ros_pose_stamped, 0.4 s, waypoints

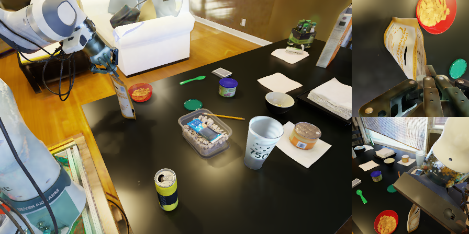R 312 313 210, 38 1 -93, 92 9 38, 0. Camera 159 -396 575, 38 65 -65, 85 -53 -3
pose: {position: {x: 0.3116, y: 0.3133, z: 0.2104}, orientation: {x: 0.661, y: 0.725, z: 0.135, w: 0.139}}
gripper: {position: 0.0000}

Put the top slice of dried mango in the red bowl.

pose: {position: {x: 0.3096, y: 0.3174, z: 0.1958}, orientation: {x: 0.661, y: 0.725, z: 0.144, w: 0.129}}
